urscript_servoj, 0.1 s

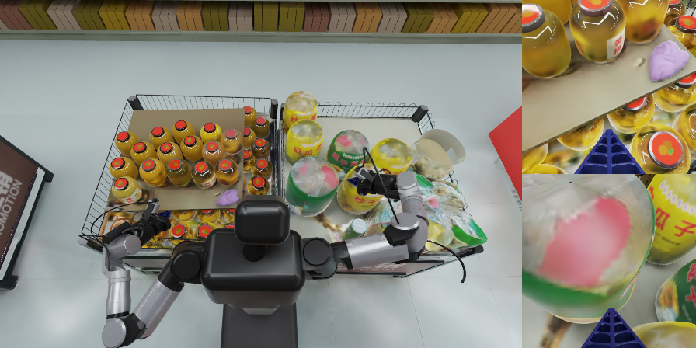R joints 84 -115 -63 -74 7 -59 -20, 412 -433 366, 47 59 -65, 86 -48 18, 0. L joints 54 42 58 -138 108 54 129, 243 380 367, 75 -31 -58, -39 -92 0, 0. Camera -184 -25 1480, 49 1 -87, 2 -100 0
servoj([1.4588, -2.0133, -1.0914, -1.2944, 0.1279, -1.0328, -0.3543]) # right
rq_move(255) # right
servoj([0.9504, 0.7314, 1.0181, -2.4025, 1.8883, 0.9484, 2.2594]) # left
rq_move(255) # left

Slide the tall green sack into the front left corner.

servoj([1.4588, -2.0960, -1.0130, -1.2213, -0.0036, -1.0080, -0.5455]) # right
